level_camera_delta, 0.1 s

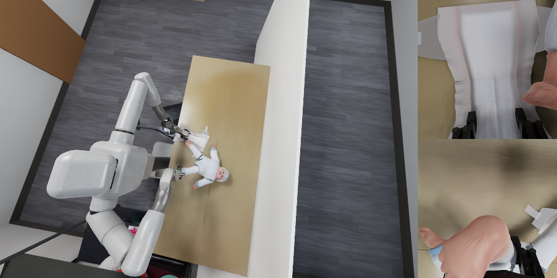R -212 942 -102, 0 100 0, -3 0 100, 53. L -199 1128 207, 54 81 -23, -39 1 -92, 49. Camera 1166, 0 99 16, 100 0 0

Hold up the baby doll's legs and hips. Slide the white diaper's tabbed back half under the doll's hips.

R500500500500500500477 L493501484500502501487
